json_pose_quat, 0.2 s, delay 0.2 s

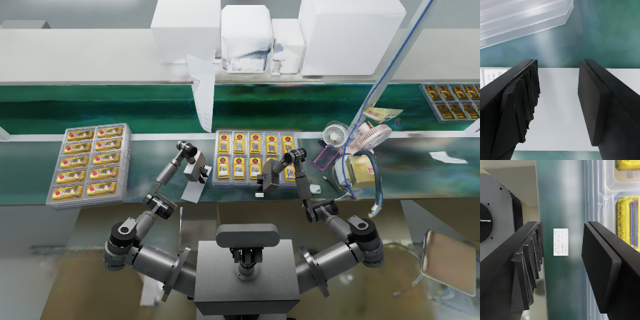R 415 -100 113, 2 35 -94, 100 -6 -1, 30. L 495 206 46, -8 -24 -97, -96 29 1, 30. Camera -180 31 1315, 53 -2 -85, -2 -100 1
{"right": {"position": [0.415, -0.100, 0.113], "rotation": [0.124, -0.717, -0.674, -0.128], "gripper": 0.030}, "left": {"position": [0.495, 0.206, 0.046], "rotation": [0.106, 0.589, -0.797, 0.074], "gripper": 0.030}}

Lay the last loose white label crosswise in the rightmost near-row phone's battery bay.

{"right": {"position": [0.417, -0.097, 0.072], "rotation": [0.126, -0.717, -0.673, -0.128], "gripper": 0.029}, "left": {"gripper": 0.029}}
